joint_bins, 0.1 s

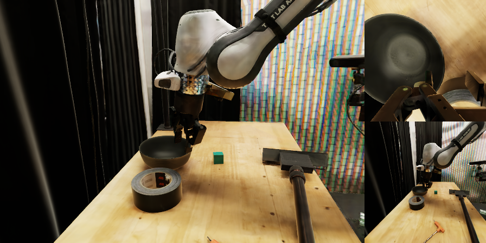R joints 5 5 -9 -128 -10 143 -46, 581 -62 105, 18 -15 -97, -74 63 -23, 46. Camera 425 510 364, 25 -92 -30, -97 -25 -4

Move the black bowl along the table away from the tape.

127 134 128 128 128 134 128 145
